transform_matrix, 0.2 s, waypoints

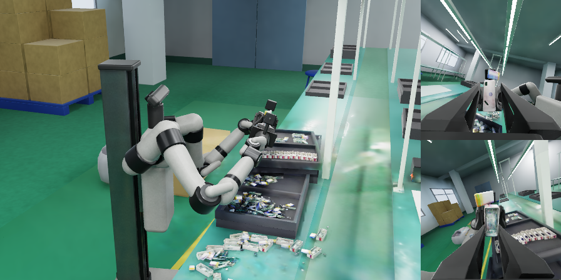R 437 190 297, 11 98 18, 95 -5 -30, 23. L 444 219 326, 13 -82 56, -96 5 29, 38. Base. Camera 433 -1568 875, -12 93 -34, 99 13 0
right matrix: 0.285 0.952 0.110 0.437 -0.207 -0.050 0.977 0.190 0.936 -0.302 0.183 0.297; gripper: 0.023
left matrix: 0.262 -0.957 0.126 0.444 0.570 0.048 -0.820 0.219 0.779 0.286 0.558 0.326; gripper: 0.038
base: 0.000 0.000 0.000

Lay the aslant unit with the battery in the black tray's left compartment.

right matrix: 0.286 0.952 0.109 0.437 -0.205 -0.051 0.977 0.190 0.936 -0.301 0.180 0.297; gripper: 0.012
left matrix: 0.263 -0.957 0.126 0.445 0.572 0.049 -0.819 0.210 0.777 0.287 0.560 0.328; gripper: 0.039
base: 0.000 0.000 0.001
